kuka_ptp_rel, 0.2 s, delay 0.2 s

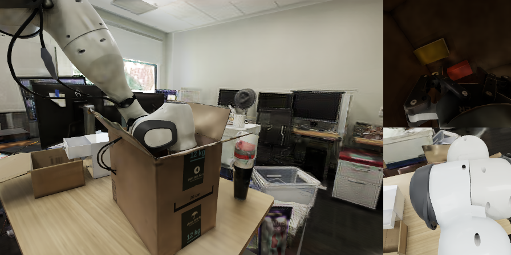R joints -14 36 -12 -114 9 156 9, 561 -300 25, 7 -12 -99, 64 76 -5, 81. Camera 129 -593 406, 81 56 -21, 57 -82 4

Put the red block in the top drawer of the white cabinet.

PTP_REL {A1 -0.08, A2 -0.04, A3 0.06, A4 -0.07, A5 0.09, A6 0.09, A7 -0.07}
GRIP(46.7)
